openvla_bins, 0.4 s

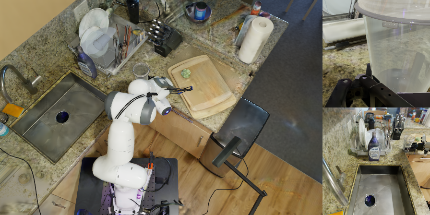R -128 -192 1685, -46 -62 63, 88 -42 22, 80. Camera 1482, 1 -45 -89

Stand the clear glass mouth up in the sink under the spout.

38 181 102 128 106 83 115
